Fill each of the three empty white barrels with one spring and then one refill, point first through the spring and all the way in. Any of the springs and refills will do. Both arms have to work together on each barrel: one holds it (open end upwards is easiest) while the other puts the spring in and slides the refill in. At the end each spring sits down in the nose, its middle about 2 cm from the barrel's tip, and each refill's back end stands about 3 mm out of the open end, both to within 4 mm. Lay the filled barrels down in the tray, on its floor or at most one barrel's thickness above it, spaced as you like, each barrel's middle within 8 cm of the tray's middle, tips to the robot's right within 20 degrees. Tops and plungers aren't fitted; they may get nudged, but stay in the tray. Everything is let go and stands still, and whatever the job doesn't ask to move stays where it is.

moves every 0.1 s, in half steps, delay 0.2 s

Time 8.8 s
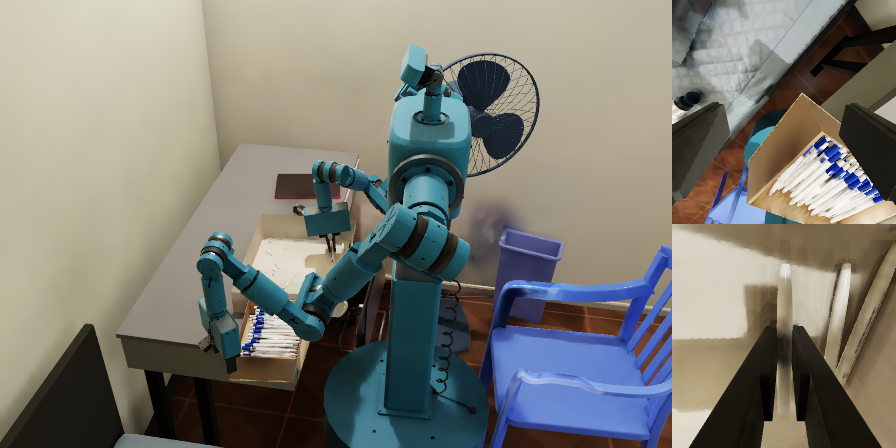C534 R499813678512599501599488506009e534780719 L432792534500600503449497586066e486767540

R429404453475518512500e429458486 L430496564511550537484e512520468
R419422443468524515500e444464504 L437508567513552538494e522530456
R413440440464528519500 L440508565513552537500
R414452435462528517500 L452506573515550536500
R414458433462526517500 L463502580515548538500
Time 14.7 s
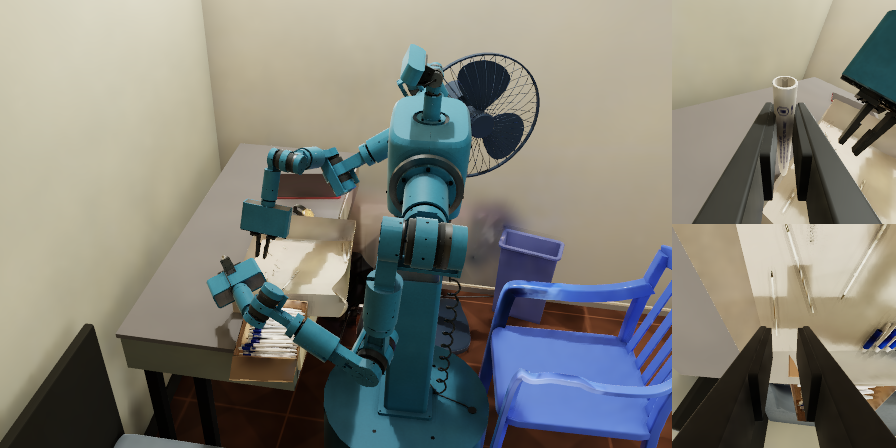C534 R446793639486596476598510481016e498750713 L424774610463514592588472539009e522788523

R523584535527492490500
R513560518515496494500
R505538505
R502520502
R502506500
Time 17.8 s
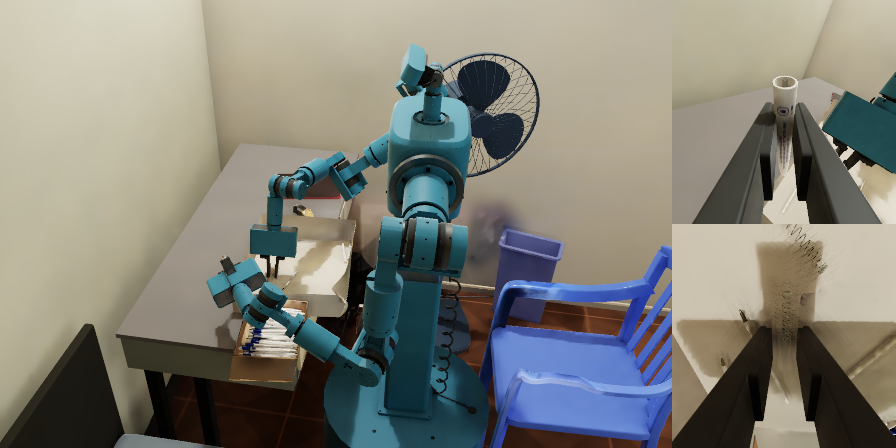C534 R452817647493598481600506493016e504757719 L424774610463514592588472539009e522788523

hold
R500502500500500500495
R500502500500500500495
R500502500500500500495
R500500500500500500495
R500500500500500500495
R500500502500500500495
hold
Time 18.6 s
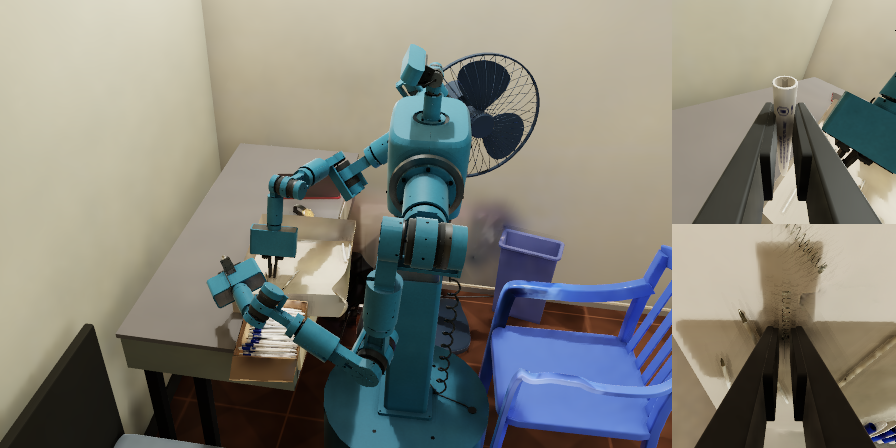C534 R452817647493598481600506493006e504757719 L424774610463514592588472539009e522788523

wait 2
R500484502500500500507
R500470502
R495436497496502503500
R493408491492504503500
R477396467481508509500
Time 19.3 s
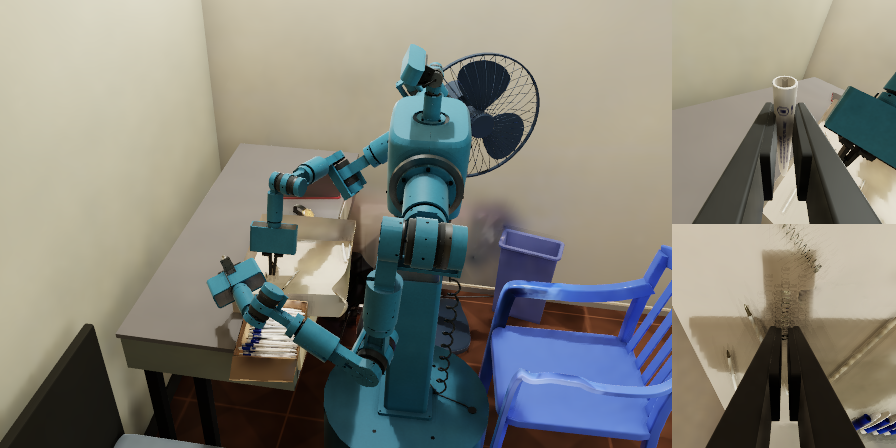C534 R452812647492598480600506493004e503756719 L424774610463514592588472539009e522788523

R462392447472512514500
R457400435466514517500
R453408426460516518500
R456418429458518518500e522528483
R458426433456518520500e530538484
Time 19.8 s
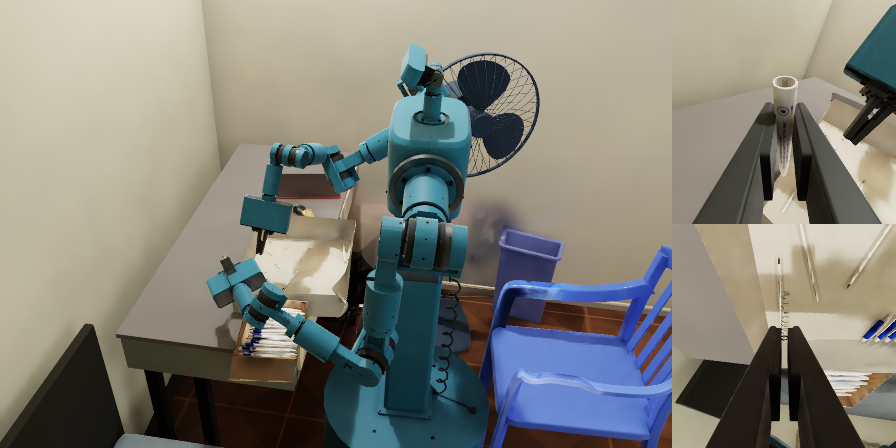C534 R443785635478589460597514479004e500753720 L424774610463514592588472539009e522788523

R465436436450518521500
R468442442450518519500
R468448446450520519500
R470450448448520521500
R475456449450518519500e568552466
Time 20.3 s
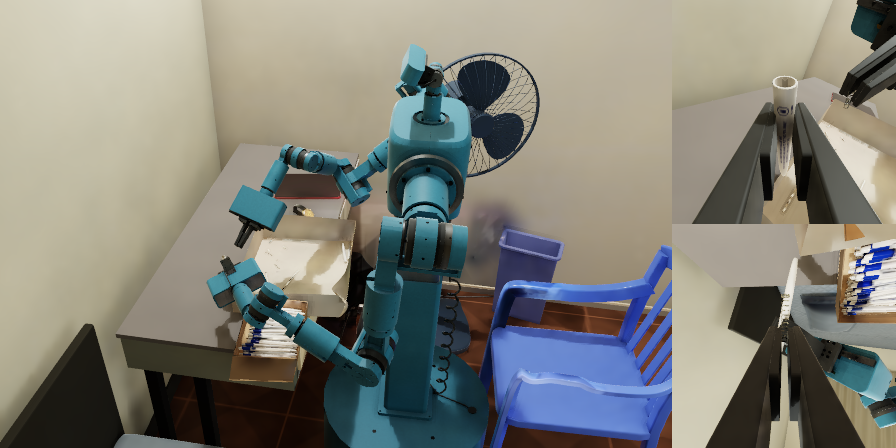C534 R431766618453556432587518454004e510764715 L424774610463514592588472539009e522788523

R475460451452518517500e563540457
R476482461467512513500
R480510471481506507500
R488516486490504503500
R500518498
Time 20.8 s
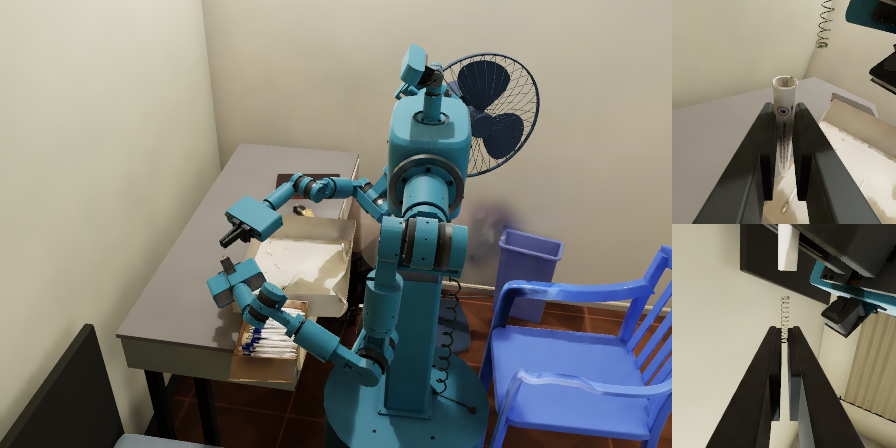C534 R424756605436517425576509436004e526775705 L424774610463514592588472539009e522788523

R500508500e492498517
Re490496516
hold
hold
hold
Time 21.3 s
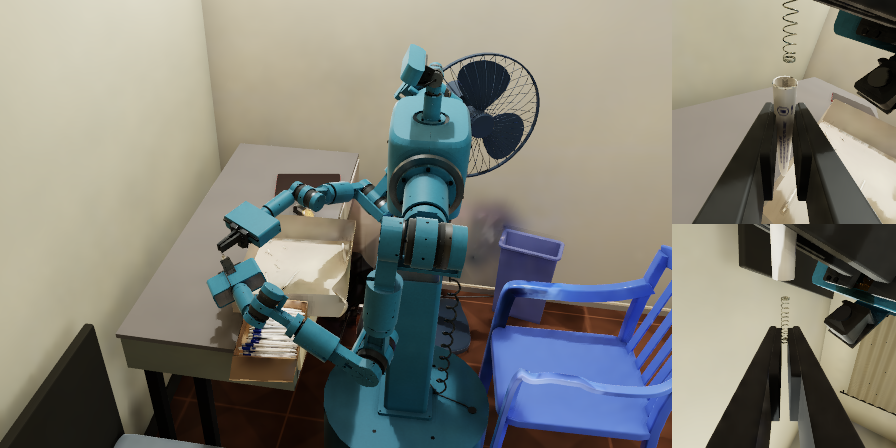C534 R423758603435514426576508435004e527776704 L424774610463514592588472539009e522788523

R500502500
R498504502
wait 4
R502502498
R502504498
hold
Re493496509
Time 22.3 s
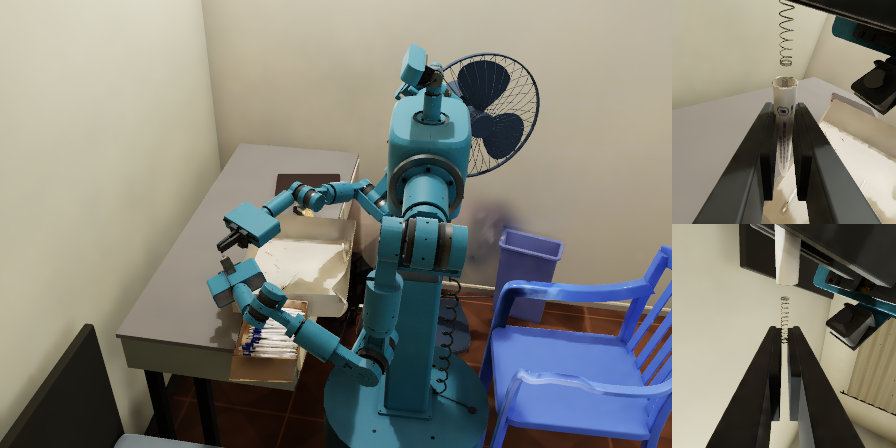C534 R423758604435514426576508435004e527776704 L424774610463514592588472539009e522788523

Re493496509
hold
hold
hold
hold
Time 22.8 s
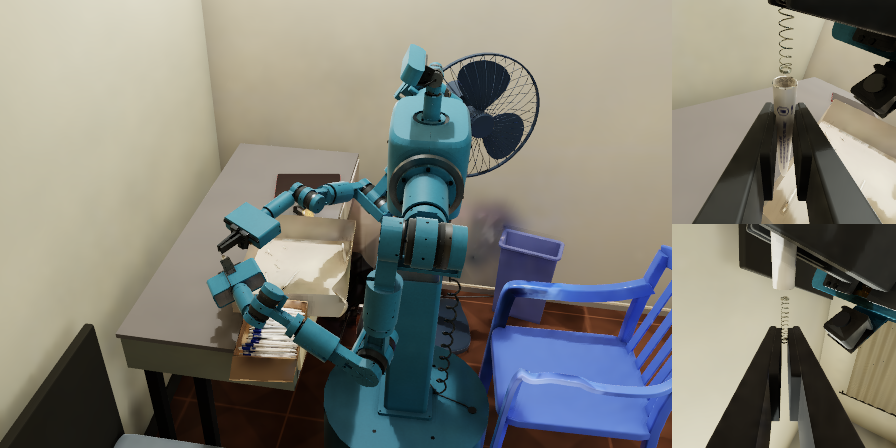C534 R423759603435514426576508435004e527776705 L424774610463514592588472539009e522788523

R500504502
R501510504
R501516506
R503518506
R503516506e497500519
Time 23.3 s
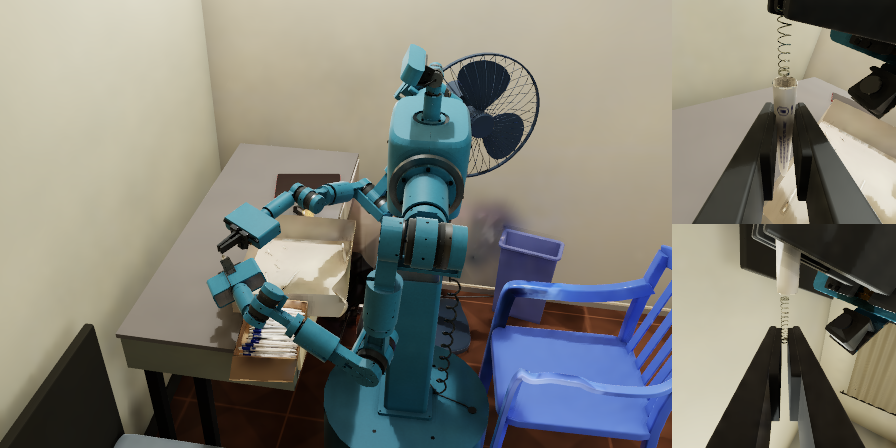C534 R423760604434514426575508435004e527776706 L424774610463514592588472539009e522788523

R503514504e495498521
R500508502
hold
hold
hold
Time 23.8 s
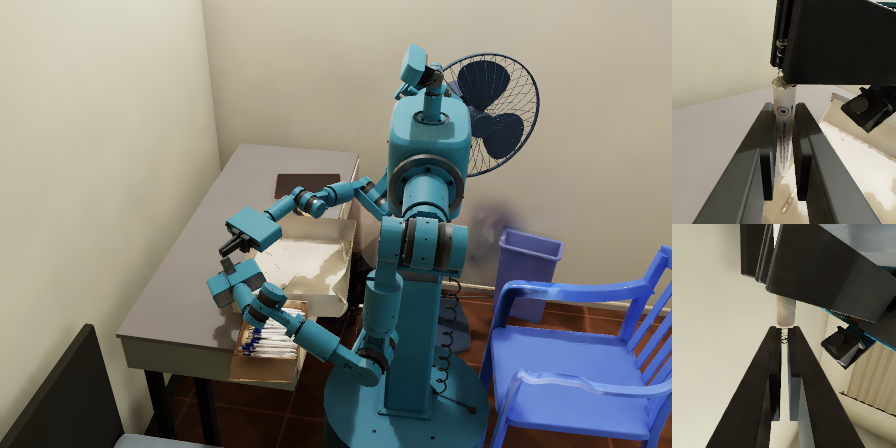C534 R423763605435514426576508435004e527776709 L424774610463514592588472539009e522788523

hold
R502500500500500500514
R500500500500500500511
hold
hold
hold
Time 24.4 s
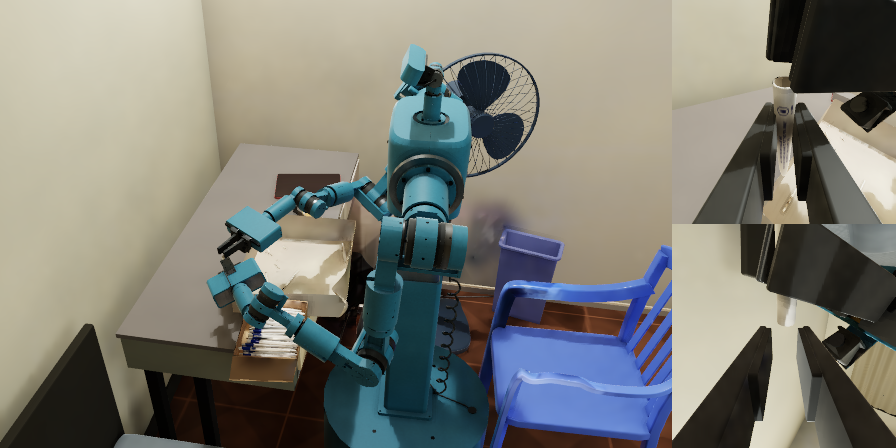C534 R423763605434514426575508435016e527776709 L424774610463514592588472539009e522788523

hold
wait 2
R507496507
R512492512
R521482523
R529474532e507504537
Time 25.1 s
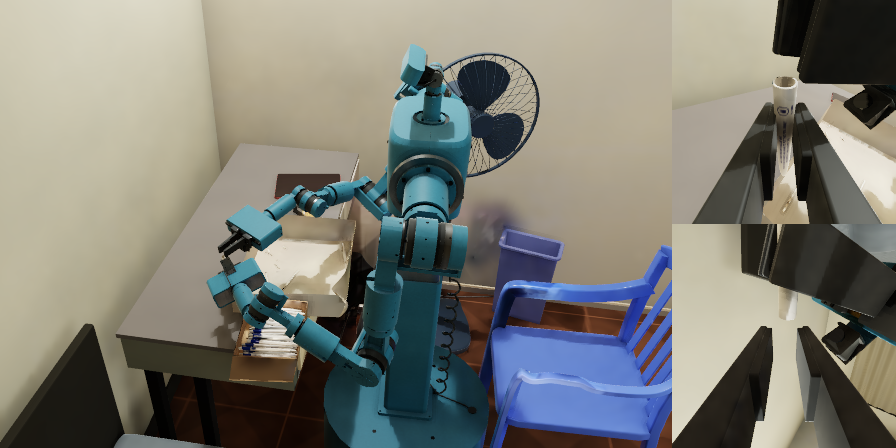C534 R424762606435514426576508435015e527776710 L424774610463514592588472539009e522788523

R522478525e502502532
R514486516
R507494507
hold
hold
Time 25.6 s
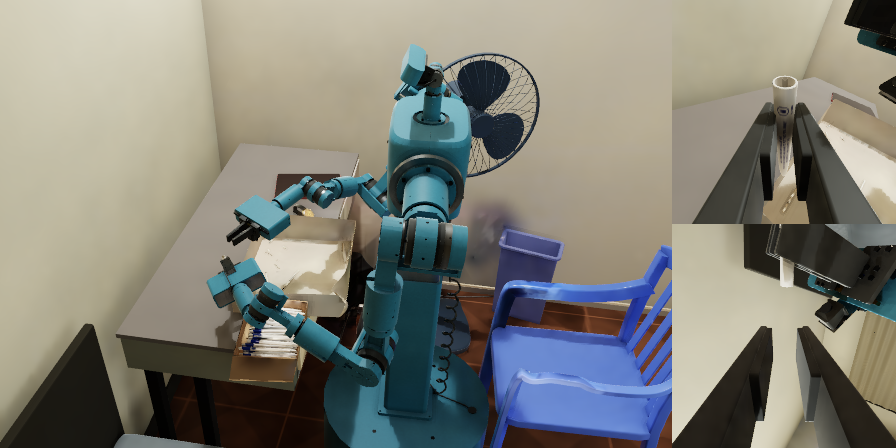C534 R429757611435514426576508435015e529777716 L424774610463514592588472539009e522788523

hold
Re498498502
R500504500504498501500e496498503
R502508498508498503500e496498501
R501512496511498505500e494496501
R501516496515496508500e492496501
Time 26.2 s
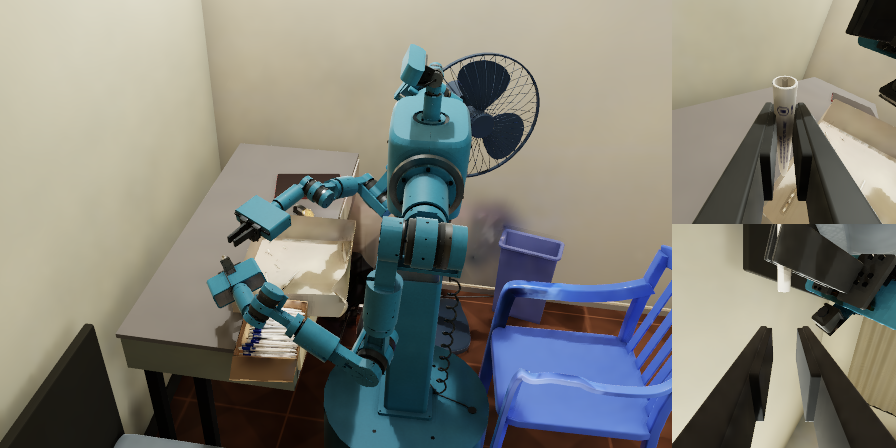C534 R430758612435515426576510436015e529777717 L424774610463514592588472539009e522788523

R503518495519494509500e490494501
R505524495523492509500e490494501
R507526495526492511500e488494502
R507528495528490512500e488492502
R509534495530488514500e486492502
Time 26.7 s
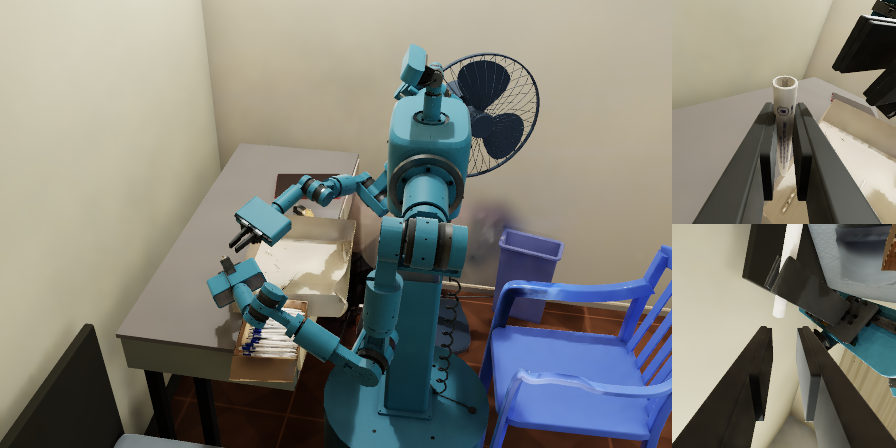C534 R431764610437524426578527443015e527776717 L424774610463514592588472539009e522788523

R509534495532486516500e486490502
R512536496537482517500e484490502
R514536498537480517500e482488503
R516540502537480517500e484488502
R519542503539478519500e484488502
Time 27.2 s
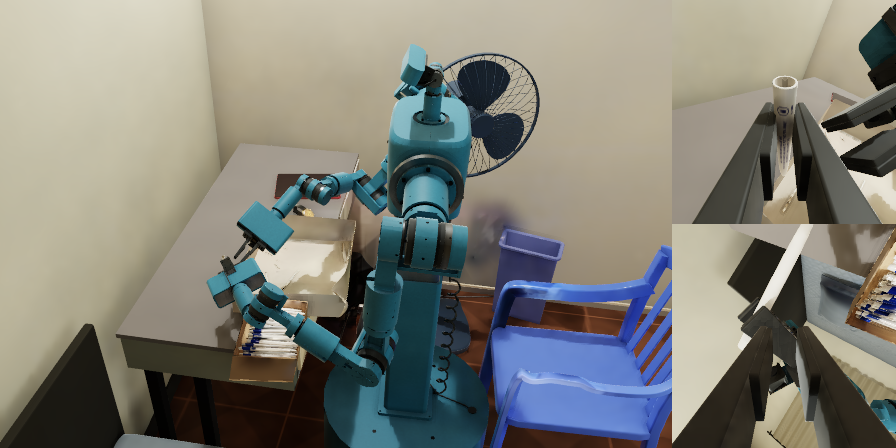C534 R434773609443539427578554468015e523774717 L424774610463514592588472539009e522788523

R521544505541474518500e482486503
R521544509541470518500e480486501
R522542511541468518500e480486501
R524542513541466518500e480484501
R527542516541464516500e480484501
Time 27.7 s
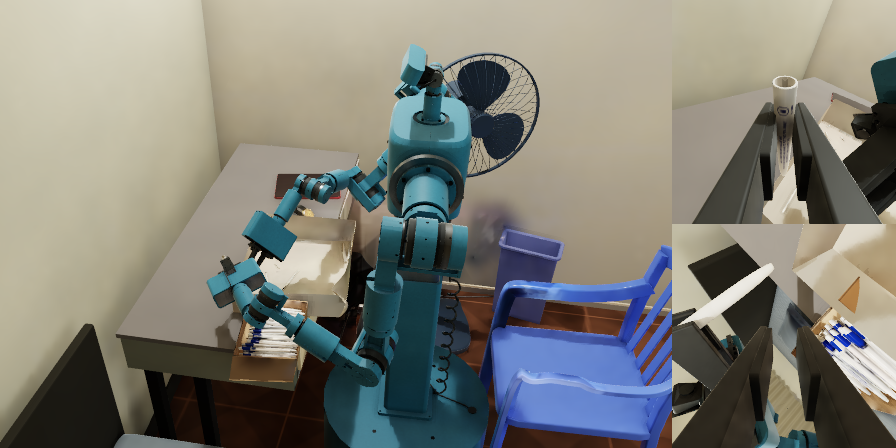C534 R440786611453557433568572513015e518770718 L424774610463514592588472539009e522788523

R527540522541462516500e480484501
R528538524541460516500e480484503
R528538526538458515500e480484501
R529534530536456513500e482484503
R529532534536456511500e482484503
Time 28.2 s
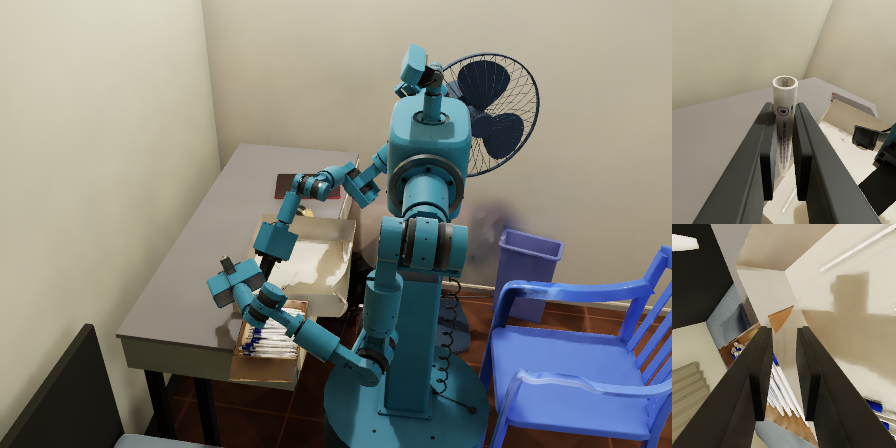C534 R448797616465575444542566563015e513766718 L424774610463514592588472539009e522788523

R529530536536456511500e482484501
R527526537534454509500e482484501
R526524539531454508500e484484502
R526520541529454506500e484484502
R526518541529454504500e484484502
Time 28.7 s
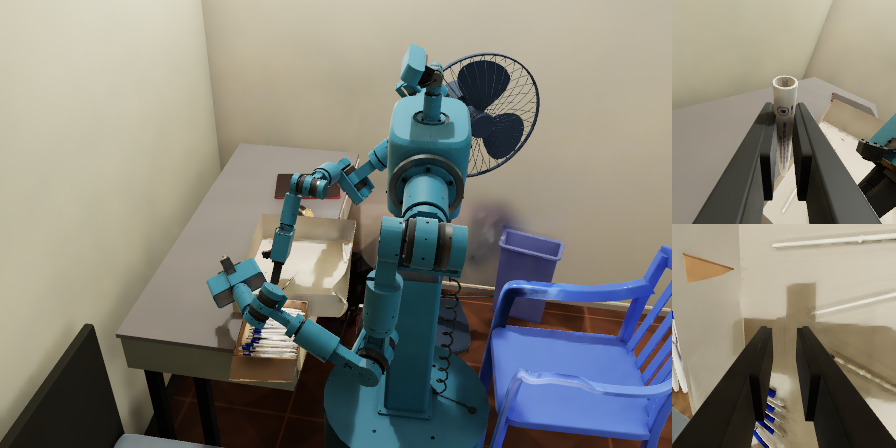C534 R457806626479589461500540592015e508762718 L424774610463514592588472539009e522788523

R524514541527456504500e484484500
R524512543525458503500e486486502
R520510542522460499500e488486502
R518508540522462499500e488486500
R517504536520464499500e488486500
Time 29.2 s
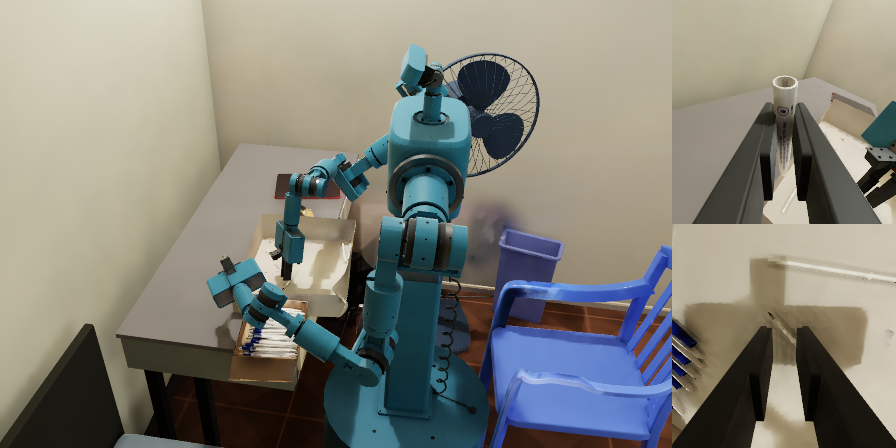C534 R464811638489597478458516589015e504758719 L424774610463514592588472539009e522788523

R515502534516466498500e490488501
R513502533514470496500e492490501
R512500531514474496500e492490499
R510500525512478498500e494492499
R507500521510482499500e494492501
